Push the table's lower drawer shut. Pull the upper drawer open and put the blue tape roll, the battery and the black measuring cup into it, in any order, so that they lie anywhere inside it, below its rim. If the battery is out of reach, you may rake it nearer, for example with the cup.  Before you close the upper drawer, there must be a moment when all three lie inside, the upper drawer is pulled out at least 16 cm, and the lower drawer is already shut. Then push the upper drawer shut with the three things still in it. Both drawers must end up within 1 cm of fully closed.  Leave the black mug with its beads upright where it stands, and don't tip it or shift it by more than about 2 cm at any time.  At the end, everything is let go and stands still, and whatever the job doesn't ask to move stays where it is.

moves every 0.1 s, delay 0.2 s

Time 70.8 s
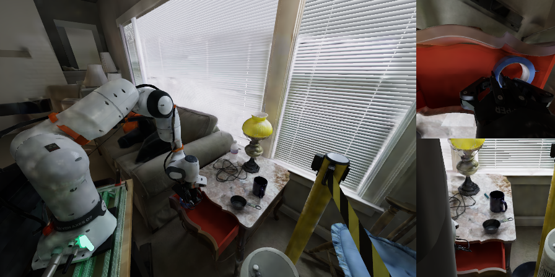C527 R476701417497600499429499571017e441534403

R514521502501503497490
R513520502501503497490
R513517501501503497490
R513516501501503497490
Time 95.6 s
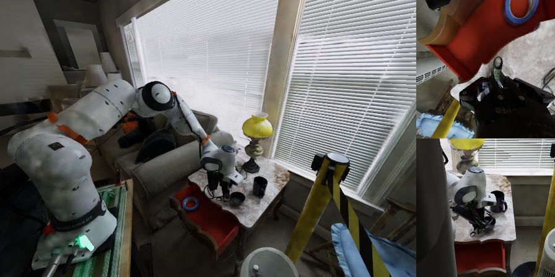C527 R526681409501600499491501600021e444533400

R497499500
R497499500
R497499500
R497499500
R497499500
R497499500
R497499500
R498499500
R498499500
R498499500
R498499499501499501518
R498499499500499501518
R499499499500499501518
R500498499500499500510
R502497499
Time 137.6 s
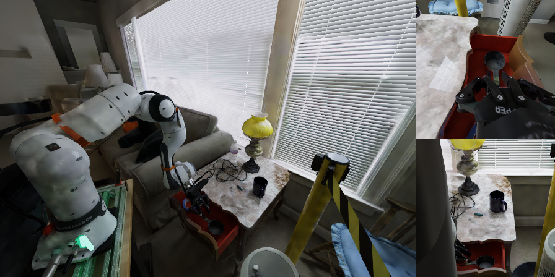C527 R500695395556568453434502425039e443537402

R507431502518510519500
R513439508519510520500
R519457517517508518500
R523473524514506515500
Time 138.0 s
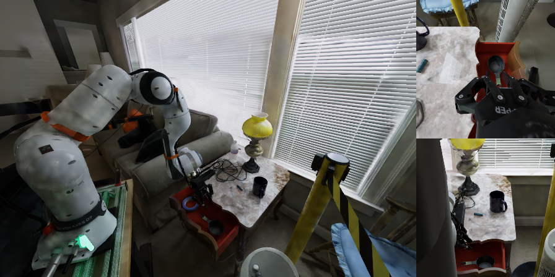C527 R504677398543581461428506431043e448518391

R524485527512505513500
R526494533511504512500
R530498536511503511500
R534501535510503510500
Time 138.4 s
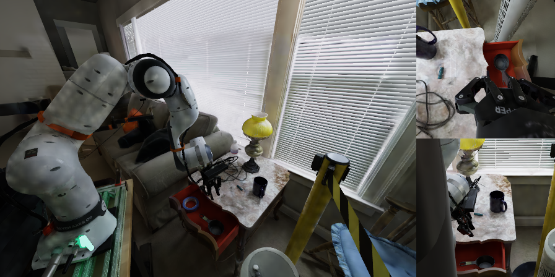C527 R512668404529591471421505438043e454510378

R537504533509503510500
R538506532509503510500
R539506533509504510500
R540506533509504510500
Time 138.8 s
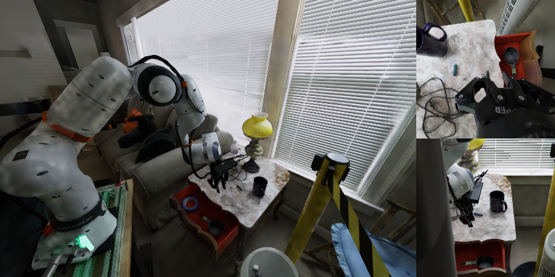C527 R522665414521596480419506442043e460513373

R540506534509504510500
R540506534509503510500
R540507534509503510500
R538508531508502510500
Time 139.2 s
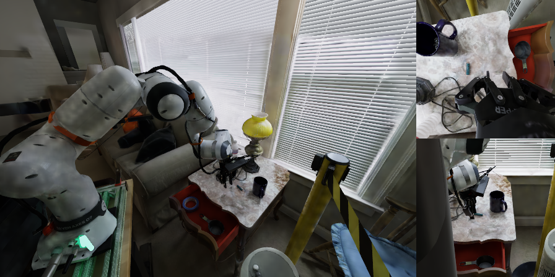C527 R533665423514598487416505446043e466521369

R534508528507502509500
R525508520506501507500
R521507517505501506500
R518506514505501506500
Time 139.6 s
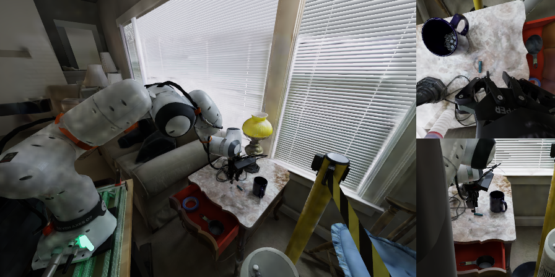C527 R543666432508599493414503449043e470531368

R516504513504501506500
R515503511504500505500
R513502509504500505500
R511502508504500505500
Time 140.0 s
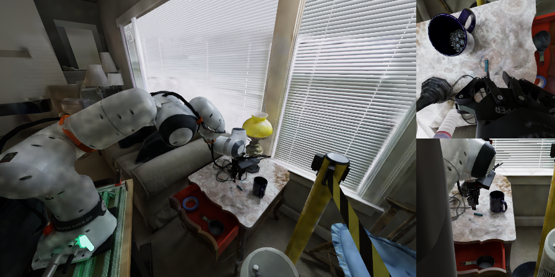C527 R548667436505600496413502451043e471538369

R510502508503500505500
R509502507503500505500
R508502506503499505500
R507502506503499504500
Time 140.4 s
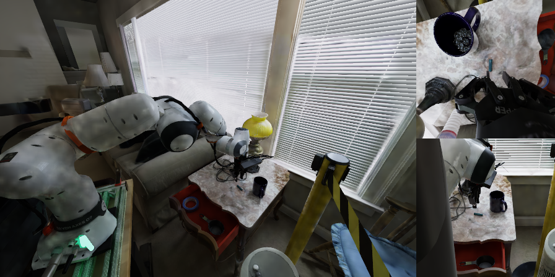C527 R551667438504600497413502452043e472543370

R504501504503499504500
R502501503502499504500
R501500502502499504500
R500500502502499503500
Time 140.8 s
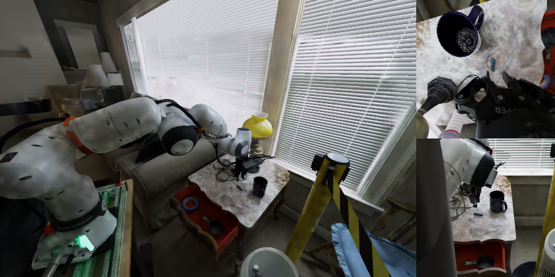C527 R552668439503600499412502452043e472546370

R500499502502499503500
R500500501501499503500
hold
hold
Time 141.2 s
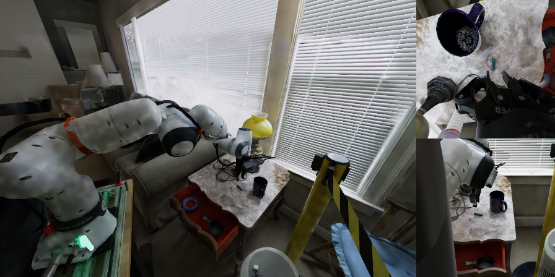C527 R552668439501600500413501451043e472547370

hold
hold
hold
hold
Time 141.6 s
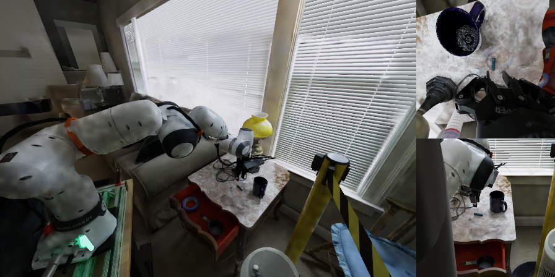C527 R553668440500600500413500451043e472548370

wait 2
R500508497500499500500
R501518496500497500500
R502527495500497500500
R503532495
R505529497500498499500
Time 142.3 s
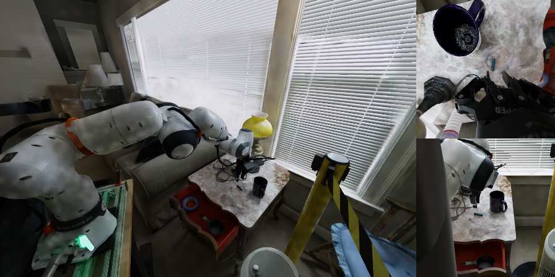C527 R552670439499600500414499450043e472550370

R506525499
R507520501500499497500
R506516503500499497500
R506513504500499497500
